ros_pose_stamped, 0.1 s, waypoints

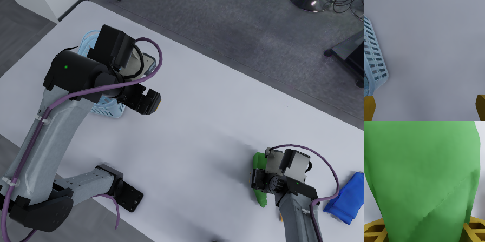R 283 -185 39, 26 11 -96, 37 -93 0, 45. L 247 249 270, 42 -1 -91, -1 -100 0, 89. Camera 51 -7 803, 33 20 -92, 52 -86 0
right_pose: {position: {x: 0.2827, y: -0.1854, z: 0.0386}, orientation: {x: -0.971, y: -0.189, z: -0.141, w: 0.027}}
right_gripper: {position: 0.0450}
left_pose: {position: {x: 0.2473, y: 0.2487, z: 0.2700}, orientation: {x: 0.977, y: -0.003, z: 0.215, w: 0.003}}
left_gripper: {position: 0.0890}

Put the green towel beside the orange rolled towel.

right_pose: {position: {x: 0.2818, y: -0.1857, z: 0.0383}, orientation: {x: -0.973, y: -0.181, z: -0.139, w: 0.024}}
right_gripper: {position: 0.0401}
left_pose: {position: {x: 0.2470, y: 0.2495, z: 0.2699}, orientation: {x: 0.977, y: 0.000, z: 0.215, w: 0.000}}
left_gripper: {position: 0.0898}
